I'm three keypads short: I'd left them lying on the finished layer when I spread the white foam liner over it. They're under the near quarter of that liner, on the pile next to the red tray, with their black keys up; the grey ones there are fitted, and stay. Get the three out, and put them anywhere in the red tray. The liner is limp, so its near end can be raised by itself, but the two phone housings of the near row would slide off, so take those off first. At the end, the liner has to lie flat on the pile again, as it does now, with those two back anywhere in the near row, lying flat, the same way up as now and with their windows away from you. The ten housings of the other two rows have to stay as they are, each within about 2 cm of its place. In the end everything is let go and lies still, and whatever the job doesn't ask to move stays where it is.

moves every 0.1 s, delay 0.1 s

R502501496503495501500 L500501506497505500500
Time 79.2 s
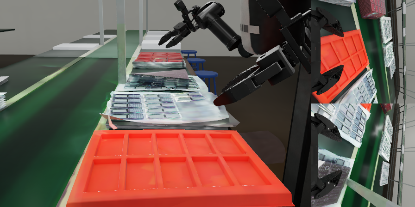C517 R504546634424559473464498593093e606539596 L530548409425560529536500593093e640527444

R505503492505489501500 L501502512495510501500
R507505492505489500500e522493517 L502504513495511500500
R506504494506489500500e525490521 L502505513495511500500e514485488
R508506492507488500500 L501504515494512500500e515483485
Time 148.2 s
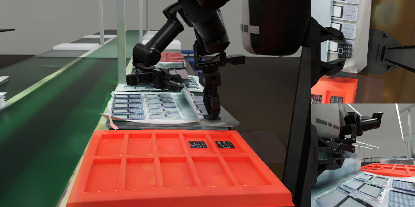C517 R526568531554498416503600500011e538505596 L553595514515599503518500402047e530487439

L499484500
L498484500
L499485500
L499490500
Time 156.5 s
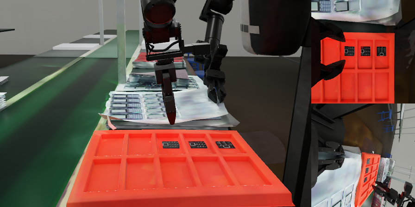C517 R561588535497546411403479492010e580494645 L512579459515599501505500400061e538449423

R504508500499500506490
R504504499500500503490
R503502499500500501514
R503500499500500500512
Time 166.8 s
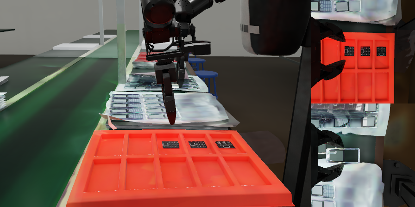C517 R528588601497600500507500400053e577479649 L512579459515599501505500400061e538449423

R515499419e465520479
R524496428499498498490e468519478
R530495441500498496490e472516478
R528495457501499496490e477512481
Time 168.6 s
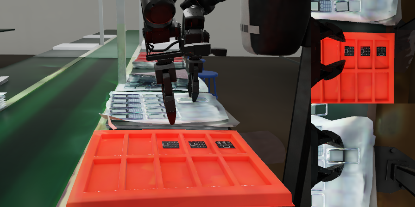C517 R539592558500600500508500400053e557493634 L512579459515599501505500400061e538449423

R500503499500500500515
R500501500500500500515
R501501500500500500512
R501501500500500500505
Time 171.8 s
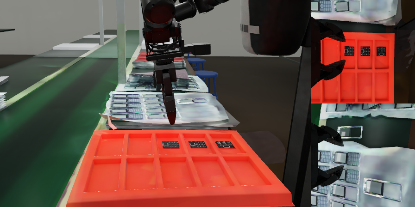C517 R499588584489599501516503401067e556492634 L512579459515599501505500400061e538449423

R487499550500504495500e500503499
R497499543499504494500e500502499
R502499535498504495500e501502500
R504500525498504495500e501502500
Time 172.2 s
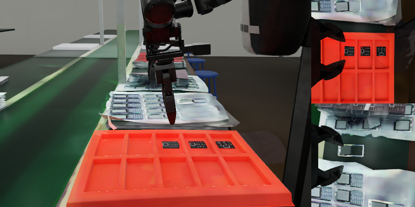C517 R495587602495600502512502401067e556492634 L512579459515599501505500400061e538449423

R504501515499503497500e500502499
R501501504e500501499
R501502499
hold
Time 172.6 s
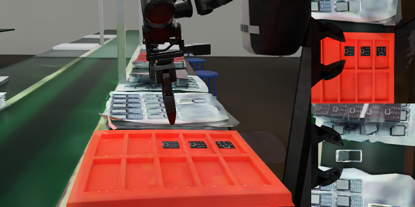C517 R496586609499600500509500400067e556493634 L512579459515599501505500400061e538449423

hold
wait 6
R500506500
R500512500
R501514500
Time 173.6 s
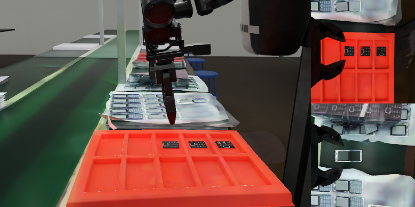C517 R496588609500600500509500400067e556494633 L512579459515599501505500400061e538449423

R500514500
R500512499
R500512499
R501514500e497498498
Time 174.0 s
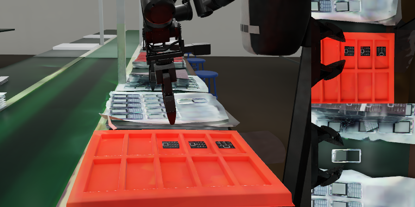C517 R496594609500600500509500400067e556496632 L512579459515599501505500400061e538449423

R501515500500501499500e496498498
R500513503
R499511501
R500506499
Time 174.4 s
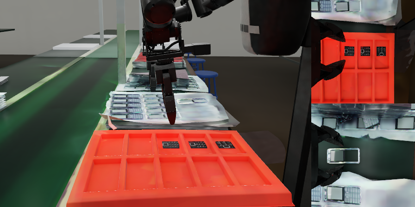C517 R496599609500600500508500400067e555496631 L512579459515599501505500400061e538449423

R501504500
R500501500500500501473
R500500500500500500473
R500499501500500500479
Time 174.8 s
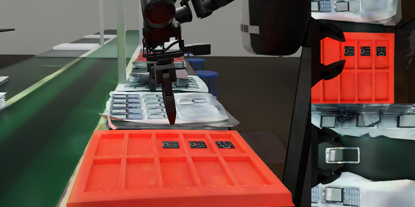C517 R496601609500600500508500400057e555497630 L512579459515599501505500400061e538449423

R501500501500500500487
R501500501500500500487
R500500501500500500487
R500494501
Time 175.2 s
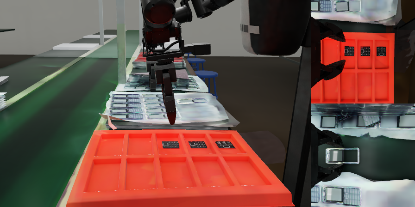C517 R496601609500600500508500400053e555496630 L512579459515599501505500400061e538449423

R500488501
R498484500
R497483499
R498484499
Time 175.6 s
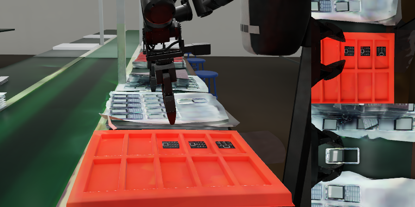C517 R497597609500600500508500400053e555495632 L512579459515599501505500400061e538449423

R498485500
R497484500
R497483500e499488505
R497483499e499487505
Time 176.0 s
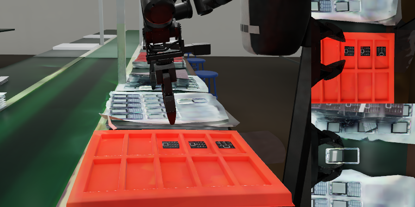C517 R497591609500600500508500400053e556493633 L512579459515599501505500400061e538449423

R498485501
R498491501
R499496500
hold
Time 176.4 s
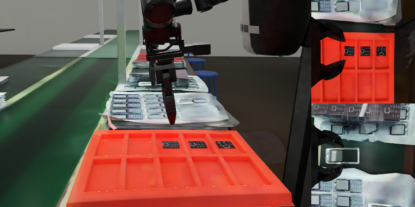C517 R496587609500600500508500400053e556490635 L512579459515599501505500400061e538449423

hold
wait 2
R499499499e500499500
R499499495501499502490e501497502
R499499489502498504490e502494504
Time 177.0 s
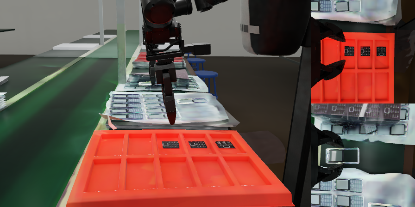C517 R496587608499600500508500400053e556489635 L512579459515599501505500400062e538449423

R504499483503496504490e503492505
R510499479503495504490e504490507
R519501474502496503490e506489508
R529502472501497502490e508488509
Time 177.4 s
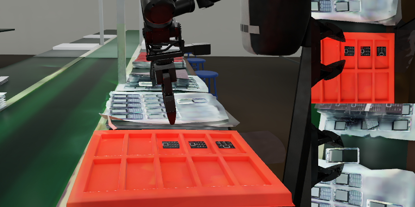C517 R498586601493600504512504401053e558486638 L512579459515599501505500400062e538449423

R539503471e510488510
R548502472499498498490e511489510
R554502473498500496490e511490509
R555500475498501496490e511490509
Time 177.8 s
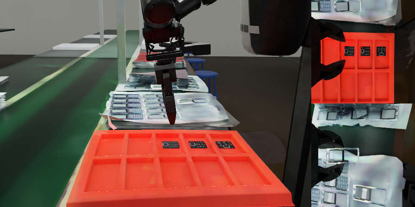C517 R514587589492600503513504401053e562481641 L512579459515599501505500400062e538449423

R554498479498502495490e511492508
R549497483498502495490e510494506
R537497487499502496490e507495505
R523498492e504497502
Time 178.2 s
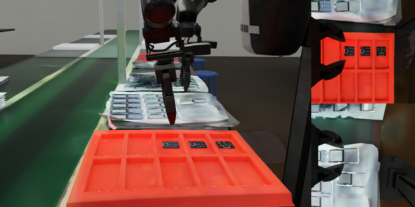C517 R534586581499600500509501400053e566478644 L512579459515599501505500400062e538449423

R509499497e502499501
hold
hold
hold
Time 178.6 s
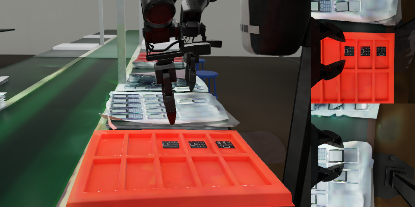C517 R538586580500600500509500400054e567478645 L512579459515599501505500400062e538449423

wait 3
R499506500
R499512500
R501515499
R502515499
R502514500
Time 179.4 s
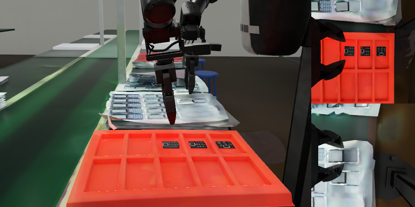C517 R537590580499600500509500400054e566479644 L512579459515599501505500400062e538449423

R502509500
R502505499
R501502499499500500515
R501501499500500500515
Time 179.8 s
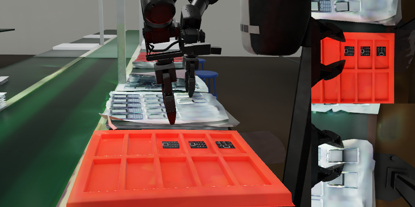C517 R538593580499600500509500400054e565480643 L512579459515599501505500400062e538449423

R501501500500500499512
R501501499500500499505
hold
hold
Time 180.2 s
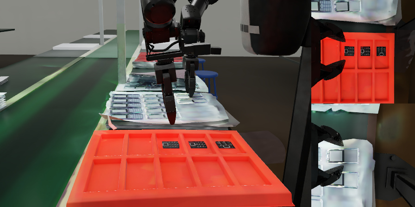C517 R538593580500600500509500400067e565480643 L512579459515599501505500400062e538449423

hold
hold
R500494500
R500488500
